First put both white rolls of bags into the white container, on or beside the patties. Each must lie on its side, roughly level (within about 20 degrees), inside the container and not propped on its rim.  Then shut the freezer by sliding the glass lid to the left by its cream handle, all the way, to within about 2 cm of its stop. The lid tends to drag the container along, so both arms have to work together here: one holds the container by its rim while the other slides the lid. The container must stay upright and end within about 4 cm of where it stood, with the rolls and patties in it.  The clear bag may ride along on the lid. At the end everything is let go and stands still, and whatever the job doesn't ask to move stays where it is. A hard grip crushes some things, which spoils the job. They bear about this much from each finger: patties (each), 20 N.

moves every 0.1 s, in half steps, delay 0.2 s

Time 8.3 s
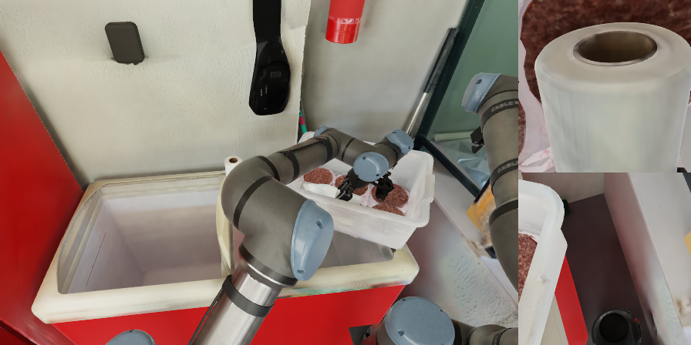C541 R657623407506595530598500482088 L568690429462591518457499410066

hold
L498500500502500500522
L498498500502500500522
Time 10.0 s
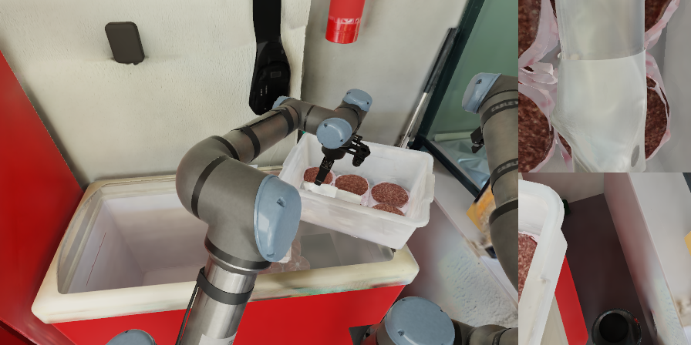C541 R657623407506595530598500482088 L548668436489599506459500409088

L306414494474496432500
L304414490474496432500
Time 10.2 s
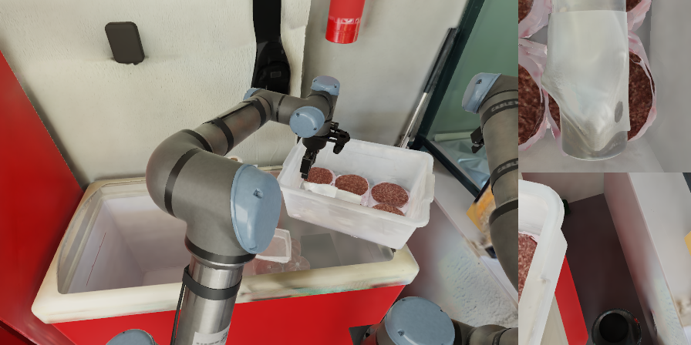C541 R657623407506595530598500482088 L536663436503600500460501408088

L302416487474496432500
L302416487474494432500
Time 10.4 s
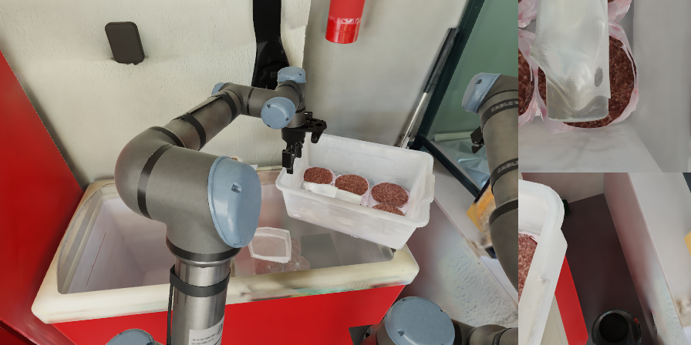C541 R657623407506595530598500482088 L524658436516598494461501408088

L302416487476494432500
L304418488476494432500
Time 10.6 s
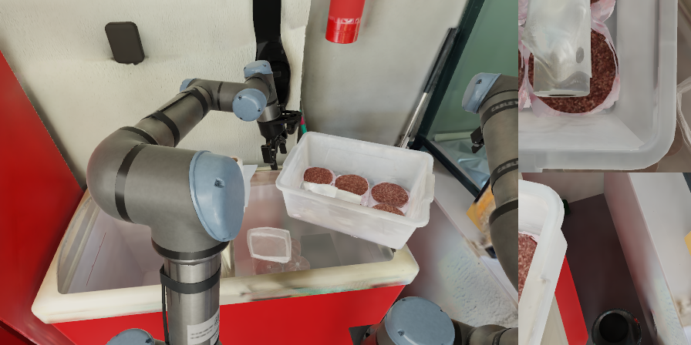C541 R657623407506595530598500482088 L515654436527596490461501408088

L310438494476494432500
L318458498476494432500
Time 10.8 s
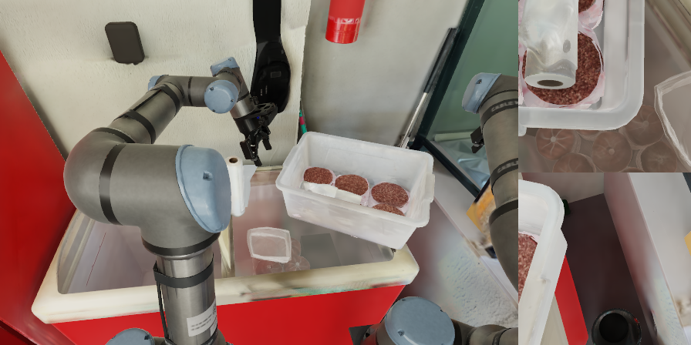C541 R657623407506595530598500482088 L500648435543589484463501407088

L331496511478494434500
L340534522478494436500
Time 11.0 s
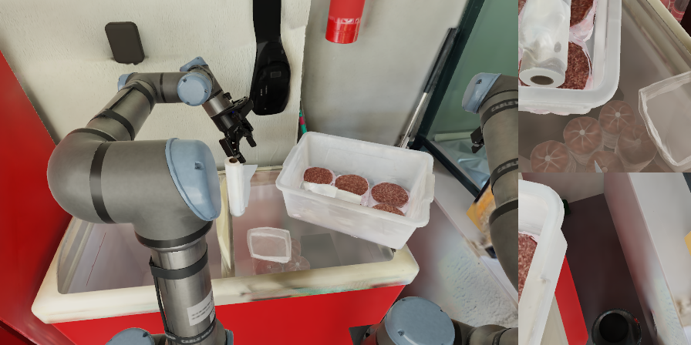C541 R657623407506595530598500482088 L492646434552583480463501407088

L358576533478494440500
L369608540480494443500
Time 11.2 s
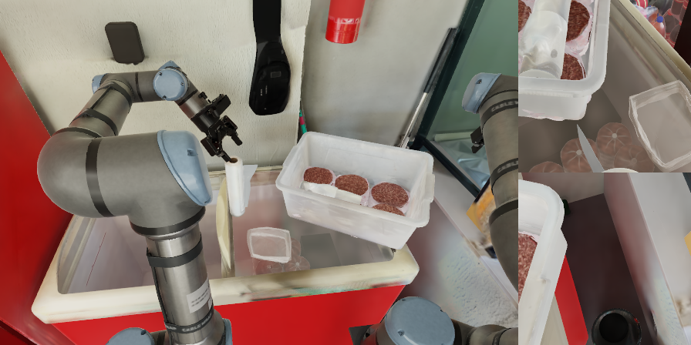C541 R657623407506595530598500482088 L479645434565572476465501406088

L389618541481494451500
L405618540483494455500
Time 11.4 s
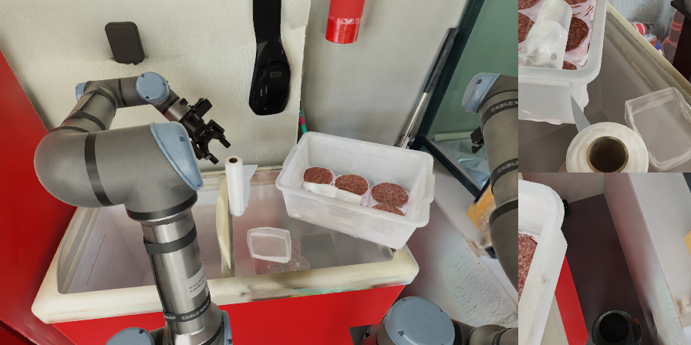C541 R657623407506595530598500482088 L470650436574562473466501406088

L428598532486496465500
L444576527490496473500
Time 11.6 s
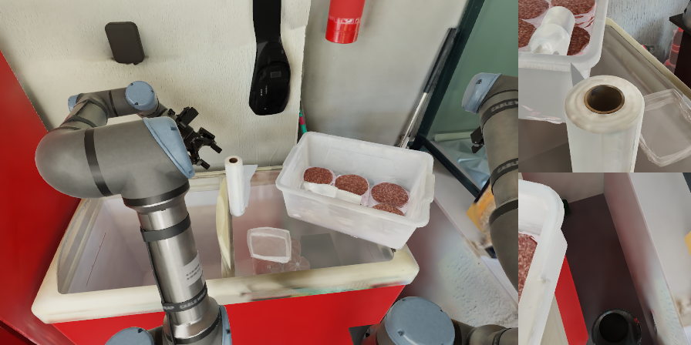C541 R657623407506595530598500482088 L465656438579555472466500406088

L465550518493498482500
L479530513497498490500
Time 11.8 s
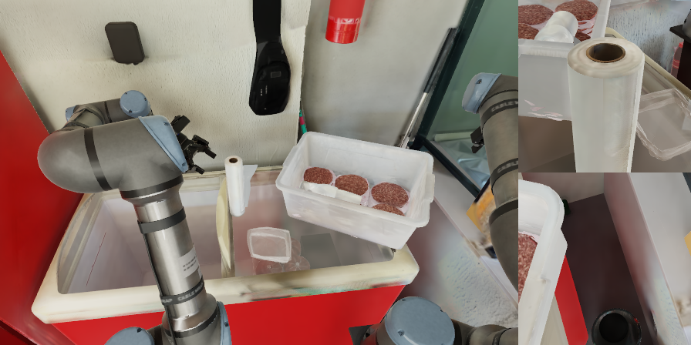C541 R657623407506595530598500482088 L460663440583548471467500406088

L490516507498498494500
L494506506
